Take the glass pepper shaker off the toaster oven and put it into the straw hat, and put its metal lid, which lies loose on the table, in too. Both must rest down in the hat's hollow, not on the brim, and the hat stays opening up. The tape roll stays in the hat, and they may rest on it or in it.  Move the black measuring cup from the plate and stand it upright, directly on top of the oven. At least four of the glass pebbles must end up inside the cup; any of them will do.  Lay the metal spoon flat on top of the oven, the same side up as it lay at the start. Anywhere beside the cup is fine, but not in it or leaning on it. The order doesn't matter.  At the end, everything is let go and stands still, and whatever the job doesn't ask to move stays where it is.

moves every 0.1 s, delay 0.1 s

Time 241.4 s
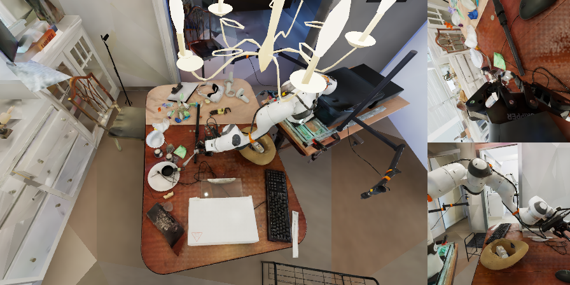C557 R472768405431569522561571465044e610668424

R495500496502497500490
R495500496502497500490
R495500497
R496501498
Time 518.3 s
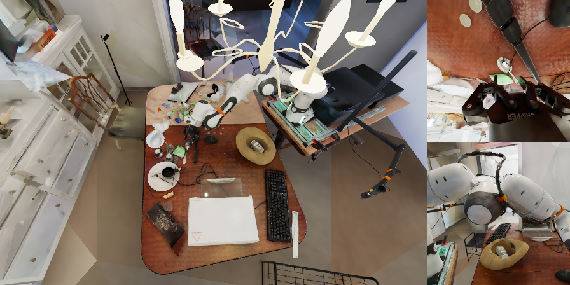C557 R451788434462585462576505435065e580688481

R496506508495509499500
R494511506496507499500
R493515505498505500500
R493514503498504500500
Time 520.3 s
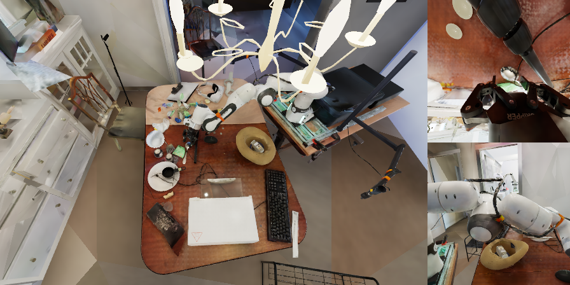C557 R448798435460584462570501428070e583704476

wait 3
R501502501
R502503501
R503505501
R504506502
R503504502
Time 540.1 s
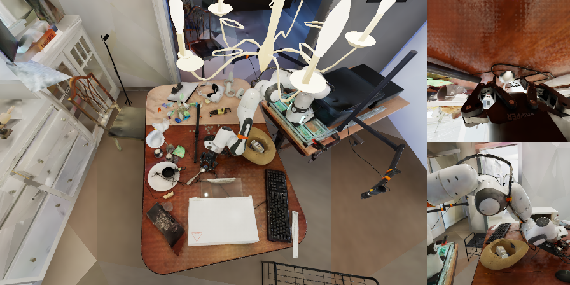C557 R483799384454576454572502431068e583686463

R497502498
R498502499
hold
hold
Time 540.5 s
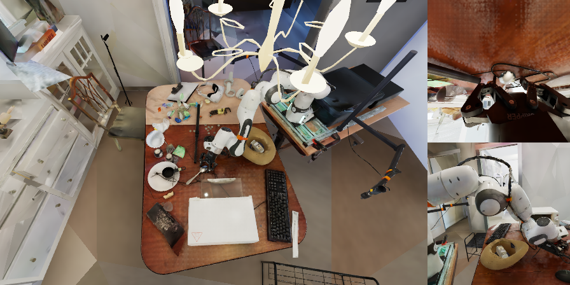C557 R482799383454576454572501430068e584686462

R501500502
R501500502
R501500502
R501500502
R501500502
R501500502
R501500502
R501500502500500500460
R501500502500500500460
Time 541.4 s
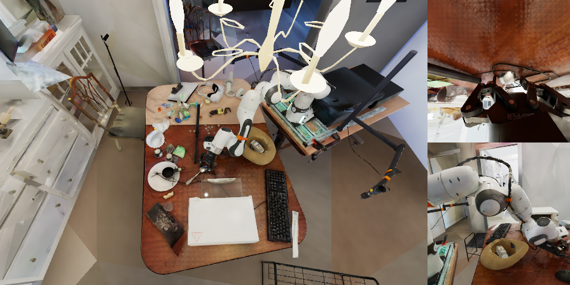C557 R482799383454576454571501430065e584687462

R502501502500500500460
R503503502500500499460
R504502502500500499460
R504502502500500499460
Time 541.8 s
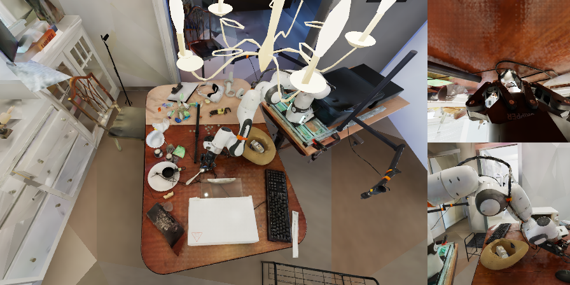C557 R482798383454576454571501430044e584686462

R504502502501500499460
R504502502
R504502502
R504502502
R504502502
R504497502
R504493502
R503485501
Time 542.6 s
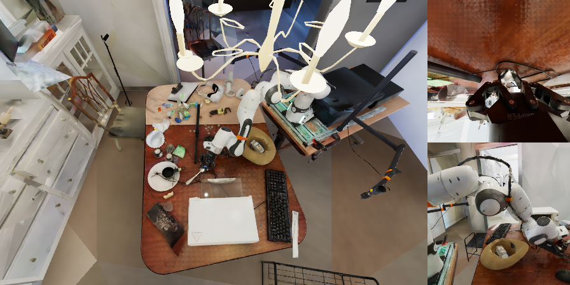C557 R482798383454576454571501430044e584686462

R501478499
R499470497
R498463495
R498461494
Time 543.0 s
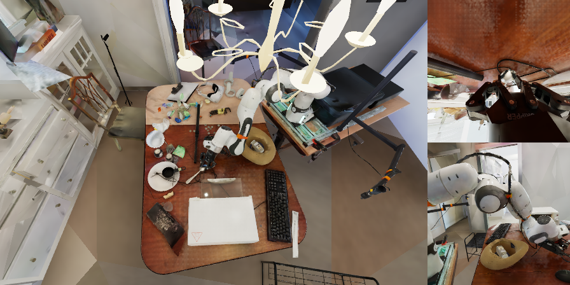C557 R481796384454577455571501429044e584683462

R499462494
R501471495
R502479495
R503486496
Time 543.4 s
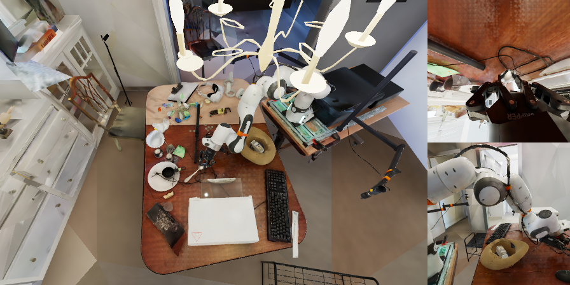C557 R480788383454577455571501429044e584677462

R502490496
R502491495
R501489494
R500489495
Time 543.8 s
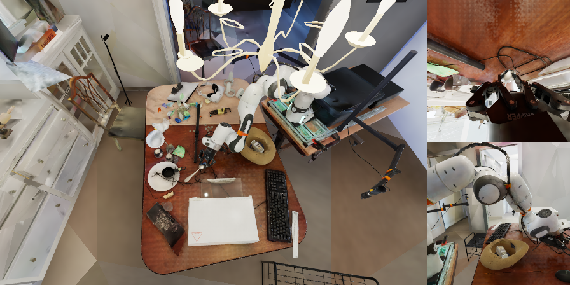C557 R481788384455577455571501430044e584676462

R500491496
R500495498
hold
hold
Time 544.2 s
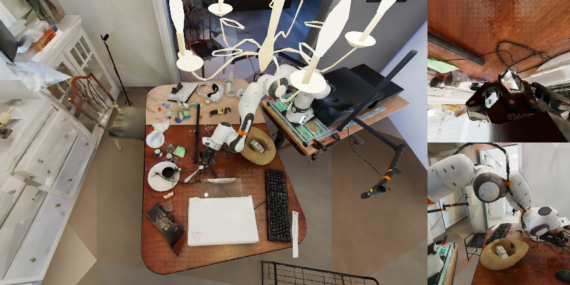C557 R481785382454577455571501430044e584674462

R500503500
R500502500
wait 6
R498496502502499501490
R496492504505499501490
R495487506509498502490
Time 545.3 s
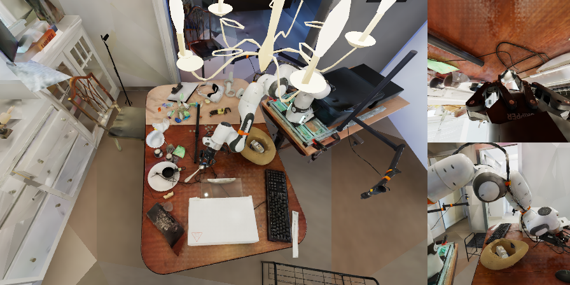C557 R481785383454577455571502430044e585674461

R496482506511498502490
R496479505511498502490
R498478505511498501490
R499480507511498501490
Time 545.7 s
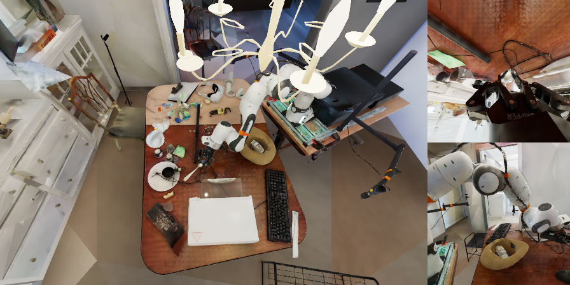C557 R478781385453580463573511432044e588669456

R500481509512498500490
R501483509512498500490
R502483509512498500490
R503484508512498501490
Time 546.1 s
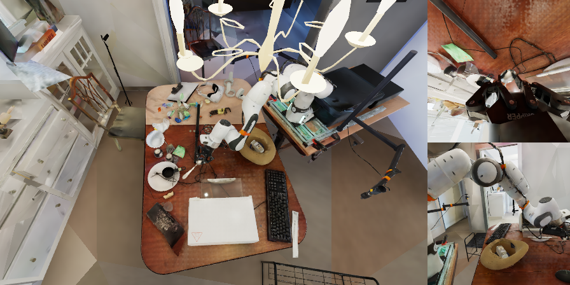C557 R477776388452583471573519435044e591664451

R504484508512498501490
R504485508512498501490
R503486509512498500490
R503488508513496501490
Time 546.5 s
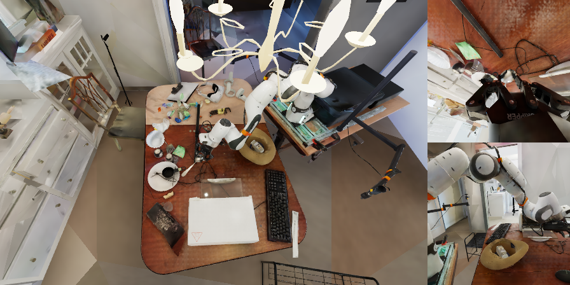C557 R475771390451585480573527438044e595661447

R502490508513495502490
R502493507513494503490
R502495507513494503490
R502496507513493503490
